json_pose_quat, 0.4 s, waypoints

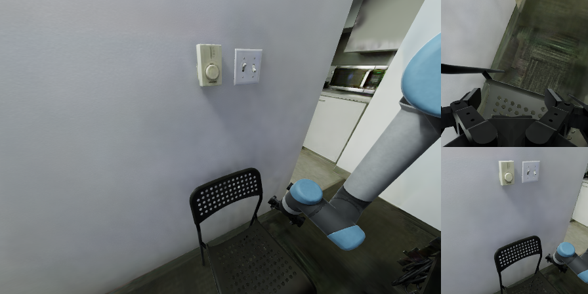R 457 158 -105, 28 -20 -94, -91 -37 -19, 85. Camera 220 574 493, 78 -36 -51, -42 -91 -1
{"arm": {"position": [0.457, 0.158, -0.105], "rotation": [0.003, 0.808, -0.561, 0.177], "gripper": 0.085}}

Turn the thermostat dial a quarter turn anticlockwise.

{"arm": {"position": [0.466, 0.206, 0.072], "rotation": [0.002, 0.833, -0.413, 0.369]}}
